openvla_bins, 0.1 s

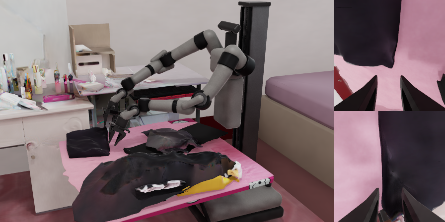R -316 80 2003, -24 97 -2, -94 -23 -27, 29. L -266 155 1824, -41 91 3, 86 38 34, 29. Camera 825, 0 -94 -34

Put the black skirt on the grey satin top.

126 132 130 128 128 128 84 126 133 129 128 128 128 84
